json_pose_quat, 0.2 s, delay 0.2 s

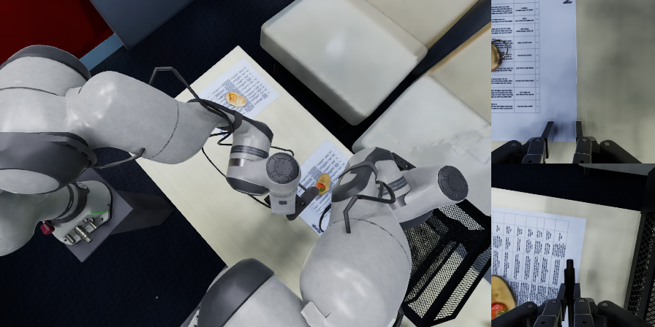R 634 -372 55, 0 0 -100, 10 -99 0, 11. L 467 -169 15, 2 -16 -99, -100 7 -3, 29. Camera 340 -113 852, 14 12 -98, 67 -75 0
{"right": {"position": [0.634, -0.372, 0.055], "rotation": [0.000, -0.999, -0.051, 0.002], "gripper": 0.011}, "left": {"position": [0.467, -0.169, 0.015], "rotation": [0.048, 0.680, -0.728, 0.068], "gripper": 0.029}}

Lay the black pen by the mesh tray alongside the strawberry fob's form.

{"right": {"position": [0.634, -0.372, 0.056], "gripper": 0.000}, "left": {"position": [0.468, -0.166, 0.035], "rotation": [0.047, 0.680, -0.729, 0.066], "gripper": 0.028}}
